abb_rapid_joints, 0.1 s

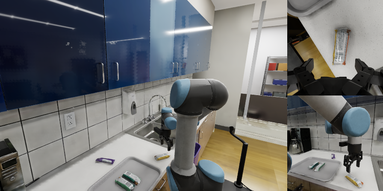R joints -231 -92 131 -129 -90 -112, 347 -220 105, -1 0 -100, 88 -48 -1, 85. Camera -75 666 727, 56 -80 -23, -82 -57 0
MoveAbsJ [-231.4,-91.5,131.3,-129.5,-90.2,-112.4], vmax, fine, tool0;
g_MoveTo 84.7;

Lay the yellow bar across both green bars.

MoveAbsJ [-231.2,-91.0,130.6,-129.7,-89.9,-110.2], vmax, fine, tool0;
g_MoveTo 84.8;
